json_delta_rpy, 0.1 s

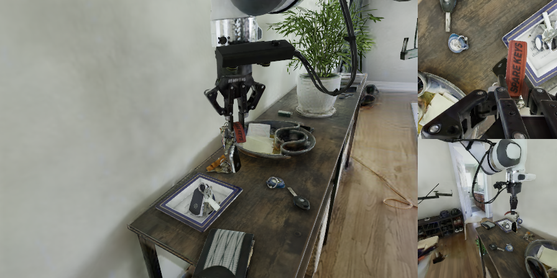R 630 -1 185, 0 0 -100, 65 76 0, 21. Camera 380 452 396, 53 -73 -43, -83 -56 -8

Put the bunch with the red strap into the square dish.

{"arm": {"position": {"x": 0.5, "y": 9.8, "z": -0.7}, "rotation": {"roll": 0.1, "pitch": 0.0, "yaw": 6.4}, "grip": 0.00}}
